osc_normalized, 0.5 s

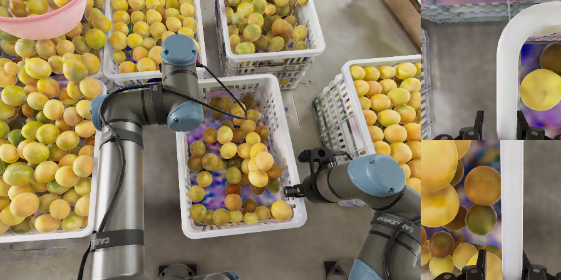R 304 -62 248, -1 16 -99, 7 -98 -16, 34. L 566 295 248, -2 15 -99, 8 -99 -15, 35. Camera 256 190 958, 29 -1 -96, -2 -100 1

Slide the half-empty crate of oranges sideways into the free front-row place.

[-0.001, 0.017, 0.005, -0.020, 0.004, -0.006, 0.22, -0.005, 0.015, 0.010, -0.026, 0.012, -0.009, 0.21]
